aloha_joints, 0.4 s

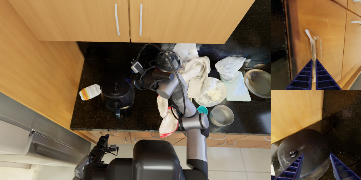R joints -88 -29 19 -83 -65 79 -87, 534 89 345, 49 72 -49, 83 -56 0, 60. L joints 32 46 -18 -123 -6 16 133, 274 256 -113, 74 -26 -62, -64 -1 -76, 9. Camera 57 36 1122, 44 2 -90, 3 -100 -1
[0.567, 0.800, -0.317, -2.150, -0.104, 0.286, 2.329, 0.09, -1.530, -0.498, 0.331, -1.445, -1.137, 1.374, -1.527, 0.58]

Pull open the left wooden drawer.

[0.655, 0.783, -0.302, -2.173, -0.139, 0.245, 2.339, 0.00, -1.530, -0.498, 0.331, -1.445, -1.137, 1.374, -1.527, 0.58]
